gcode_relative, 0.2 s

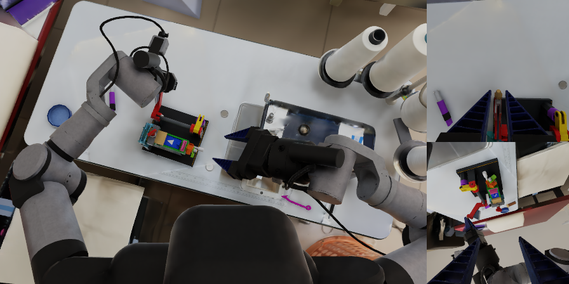R 289 -23 285, 22 68 -70, -87 45 17, 63. L 521 146 137, 38 -14 -92, -32 -95 1, 25. Camera 145 -1 1159, 18 0 -98, 0 -100 0

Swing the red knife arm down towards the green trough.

T1 G91 G1 X0.0 Y0.0 Z0.0 A0.0 B0.0 C0.0 S63.4
T2 G91 G1 X1.4 Y0.1 Z-3.8 A0.0 B0.0 C0.0 S25.6
